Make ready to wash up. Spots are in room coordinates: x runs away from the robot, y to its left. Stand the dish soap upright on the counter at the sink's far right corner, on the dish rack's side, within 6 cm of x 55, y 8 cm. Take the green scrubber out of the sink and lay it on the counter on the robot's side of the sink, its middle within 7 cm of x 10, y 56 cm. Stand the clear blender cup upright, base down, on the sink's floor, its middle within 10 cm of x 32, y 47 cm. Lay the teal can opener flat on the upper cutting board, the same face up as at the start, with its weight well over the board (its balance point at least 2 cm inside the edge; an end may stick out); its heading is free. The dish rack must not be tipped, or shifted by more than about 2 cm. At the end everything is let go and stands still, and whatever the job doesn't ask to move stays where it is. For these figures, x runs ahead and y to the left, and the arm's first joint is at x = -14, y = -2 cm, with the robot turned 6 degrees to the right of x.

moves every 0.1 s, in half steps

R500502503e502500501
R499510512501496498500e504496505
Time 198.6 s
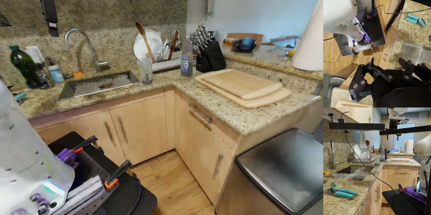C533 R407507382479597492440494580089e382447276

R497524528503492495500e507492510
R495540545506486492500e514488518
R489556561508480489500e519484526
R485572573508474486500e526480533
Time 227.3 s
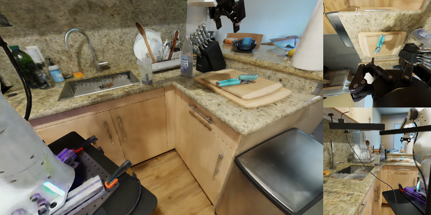C533 R569514408542586529460489591088e438448332

R506494492
R506494495
R507494497
R507494500
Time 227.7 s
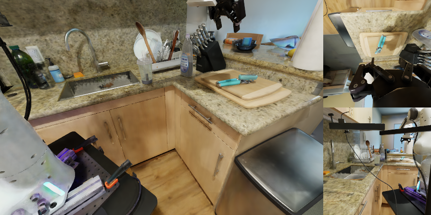C533 R569514407543587527460491591088e437448332

R506494502
R506494502
R506496502
R506498502
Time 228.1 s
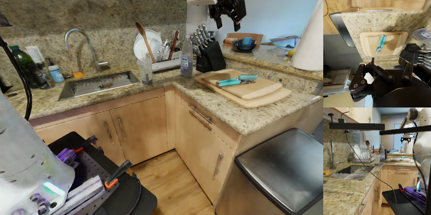C533 R569513406543587526461492592088e437448332

R505502503
R505502503
R503504502
R503504502
R503504502
R503502502
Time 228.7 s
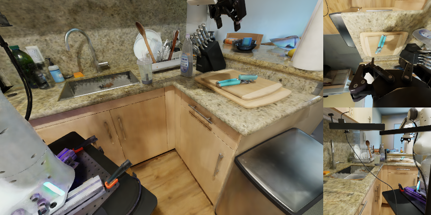C533 R569513407543587526461492592088e437448332

R503502502
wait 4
R499500502500498500500e498500499
R490504510500494500500e500500500
R481508523497486500500e498500503
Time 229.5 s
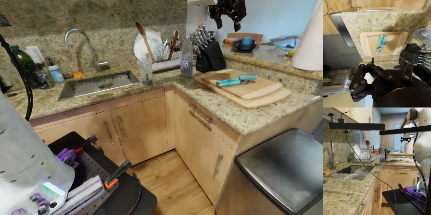C533 R569513407543587526460492591088e438449333

R464514540492476501500e495500507
R448522556489466502500e493500510
R431528569484456501500e491500513
R419532580482446502500e490502515
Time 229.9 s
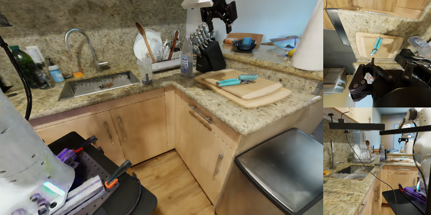C533 R562516415538588527447497585088e437449334

R403538588480438503500e487502518
R389540593479432502500e484502518
R378542599479426502500e483502520
R364544602479420502500e480502520
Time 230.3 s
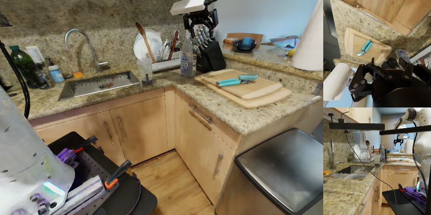C533 R546522430529592528423505564088e435449338

R351548602479414502500e479502522
R338548600479408502500e478502521
R325550597480402503500e475500521
R315550591482398504500e473500520
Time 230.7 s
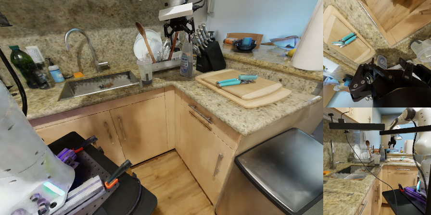C533 R523529446516595526403510523088e431450342

R306550583482394504500e470500521
R299548575484392506500e469500520
R291546565485390507500e467500518
R287544557487388508500e468500517
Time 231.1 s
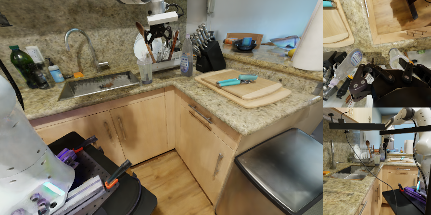C533 R493536458501598520405507470088e427451346

R285542546490388507500e467500516
R286540534493388510500e465500514
R287536523495388511500e464498513
R288534511495388514500e465498512
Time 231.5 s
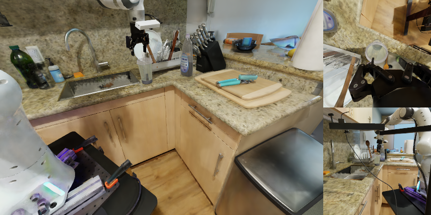C533 R461542465489599511435501424088e422451349

R292530502497390515500e466498510
R299528492498394516500e467498508
R308524483500398517500e467498506
R317522475499400519500e467498506
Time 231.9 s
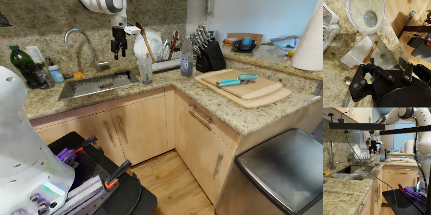C533 R431547465481598499482495402088e417452351

R326518469500406520500e468498504
R338516465500410520500e470498504
R350514462502416521500e473498500
R364510460502424521500e476498500
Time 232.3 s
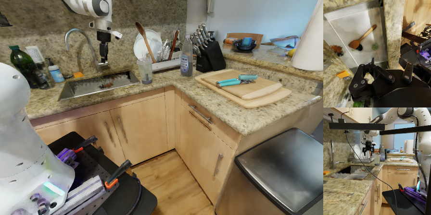C533 R408549460477597488526494404088e412452353

R377508459502432521500e477498498
R391506459500438520500e480496498
R406504463502446518500e482498497
R423504467502456518500e487498498
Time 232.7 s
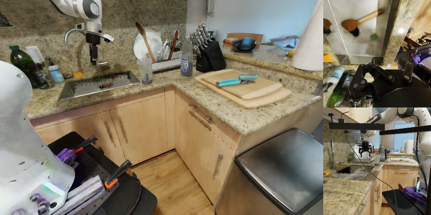C533 R393550456476595480553496415088e409452354

R438502473501466516500e491496496
R456502479501476513500e493496495
R470500484502484511500e496496495
R479498488500490510500
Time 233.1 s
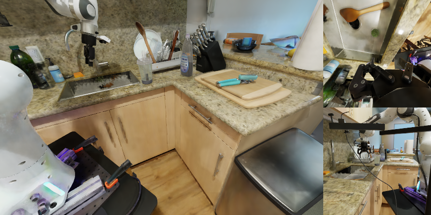C533 R388551454476594477561497421088e408453354

R484498488500492510500
R485498490501494508500
R484498491501494508500
R486498492501496508500
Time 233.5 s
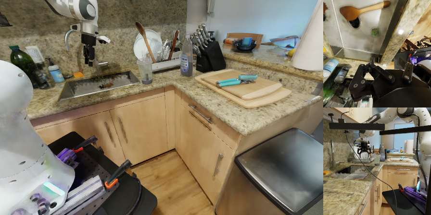C533 R387551453475594477563498422088e408453354

R489498492501496508500
R493498493
R497498493
R501496496
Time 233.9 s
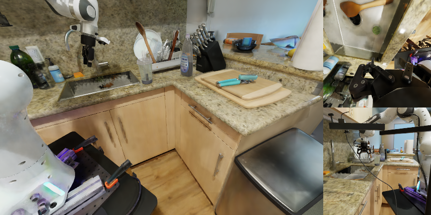C533 R386551453472593476564500423088e408453354

R502496497
R504494498
R504496498
R503496500
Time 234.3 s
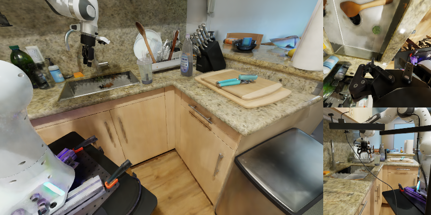C533 R386550452472593477564500423088e408452353

hold
hold
hold
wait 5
R500526507
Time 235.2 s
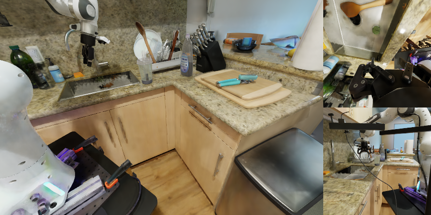C533 R386550452472593477564500423088e408452353

R500550510
R498578513
R496598519
R495600521
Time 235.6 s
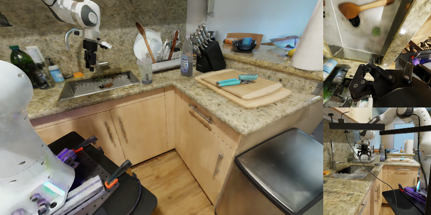C533 R387559453472593478563501422088e408454356

R493602524
R491602526
R490598527
R489600526
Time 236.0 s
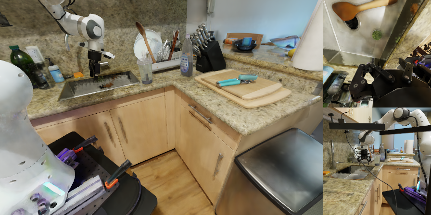C533 R387574455472593478563500422088e408459362

R489602529
R488598531
R488600533
R487602535
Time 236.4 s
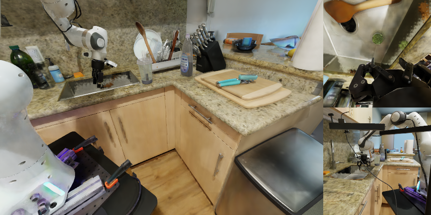C533 R387587457472593478563500422088e409465367

R489600536
R489604536
R489606536
R489602536
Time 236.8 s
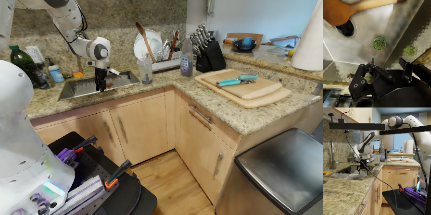C533 R386601459471593478563501422088e409473374

R490602535
R491596533
R491586530
R491564526
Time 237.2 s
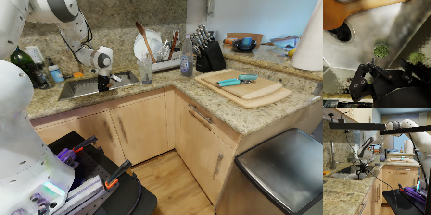C533 R386613461471593478562501422088e409481378

R493554524
R494546523
R493544520
R494542518
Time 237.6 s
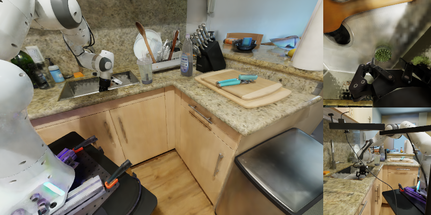C533 R386618463471593478562501422088e409486381

R494536515
R495534514
R495534514
R495534514
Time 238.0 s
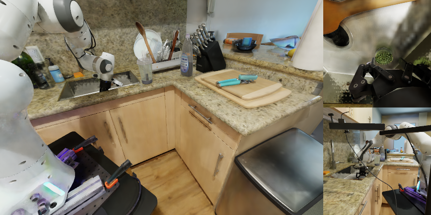C533 R386621463470593478562501422088e409488382

R495536514
R495530514
R496526512500496497489
R496520512500496497489
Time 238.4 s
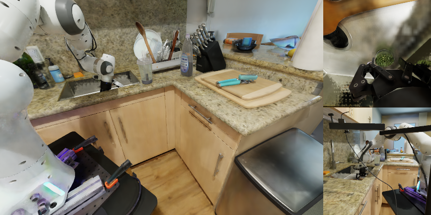C533 R385624463470593478562501422081e409490382

R496516509501496496491
R496514509
R496514509
R497514508
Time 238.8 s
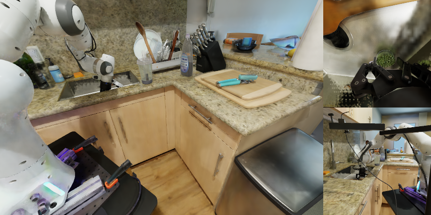C533 R385624464471593478563501422076e408491383

R501512506
R503508502
R504504501
R504498498
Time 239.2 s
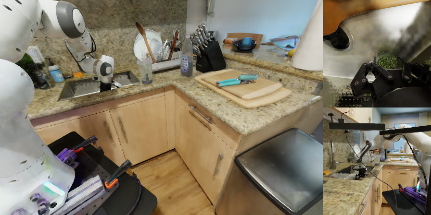C533 R385626465473594478564501423076e408493383

R502496497497502500460
R501494496497502500460
R499496494497502500460
R499496494497502500460
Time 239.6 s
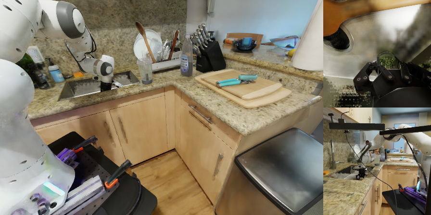C533 R385626465473594478564500423056e408493383

R499498494497502500460
R499498494497502500460
R499498494499502502460
R498498496
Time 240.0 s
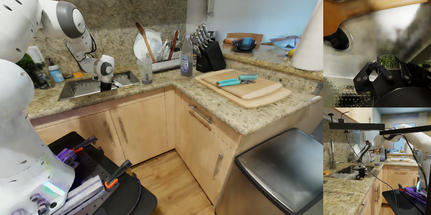C533 R385626465473593477564500423056e408493383

hold
hold
hold
hold
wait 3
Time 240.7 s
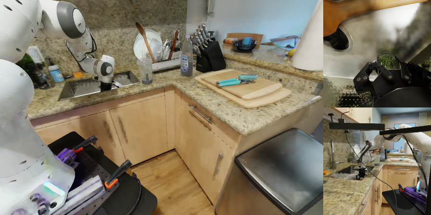C533 R385626465472593477563500423056e408492383

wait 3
R500466500
R500432500
R494388498
R492352494
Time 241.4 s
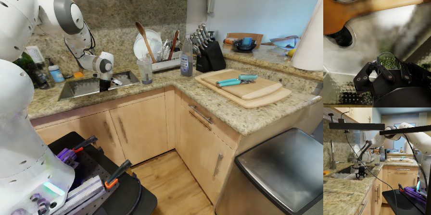C533 R384618466472593478564501423056e408488381

R485332487
R482328480
R474334474
R468340470498506499490
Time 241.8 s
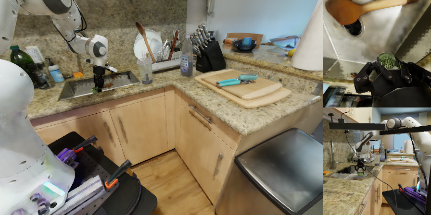C533 R381594465472593478564501423056e407474374

R442360461498518499490
R419378452498528499490
R405416447498534499490
R403448446498536499490
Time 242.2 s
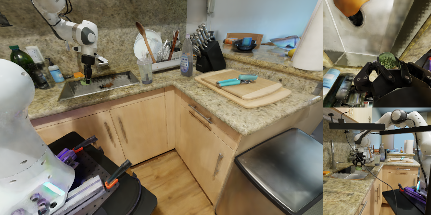C533 R370577459469593480554500416056e404463365

R409472452501538498490
R414492458501540498490
R416500462503542500490
R421502466504540498490
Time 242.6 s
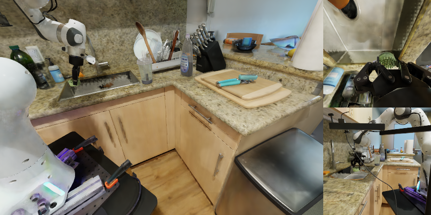C533 R356576452466593485538498407056e400457359

R420500467504540498490
R417498468504542498490
R418496471504540501490
R418496471504540501490
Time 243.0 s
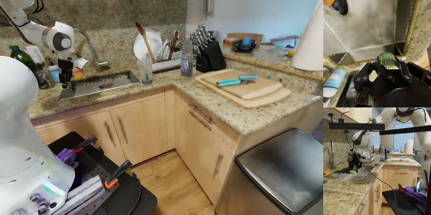C533 R343578446465593491520498402056e396454355

R418496471504542501490
R421496473506540499490
R421502473506536499490
R426506477504532501490
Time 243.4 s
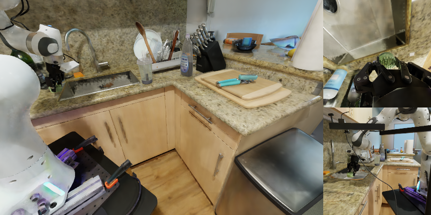C533 R331580440465594498502498400056e392452351

R434508482504528501490
R453506494503520502490
R466508500504514501490
R471510506503510502490
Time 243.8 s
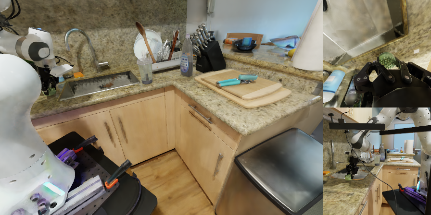C533 R324582436465594501494499400056e389452350

R474512509503508502490
R471514509503506502490
R474512513503506502490
R474512516504506501490
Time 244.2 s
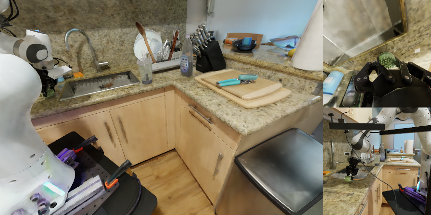C533 R322584435465594501492498400056e388452350

R476514517504504501490
R474514516
R474516516
R477514518
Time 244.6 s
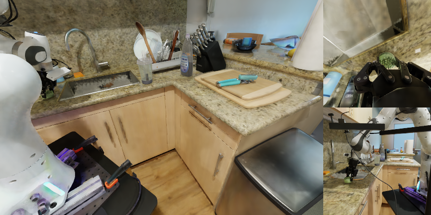C533 R321585434465594502492499400056e387453351

R482510519
R483504520
R485502521
R485500521
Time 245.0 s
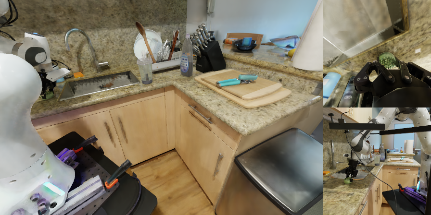C533 R320586434465594502492499400056e386454351

R485500521
R486500520
R488502516
R494502515
